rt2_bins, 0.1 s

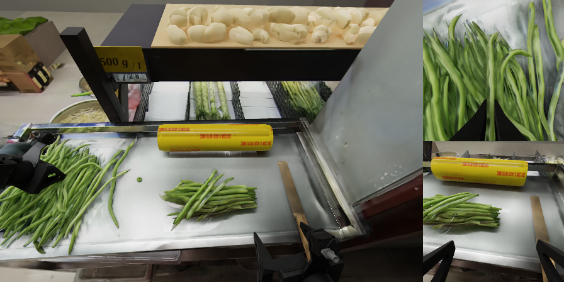R 438 -329 128, 87 14 -48, 16 -99 0, 99. L 615 221 55, 38 -16 -91, -39 -92 0, 9. Camera 367 -176 523, 61 -5 -79, -4 -100 3

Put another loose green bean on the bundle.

0 128 128 128 128 128 128 0 128 127 129 128 127 128 244
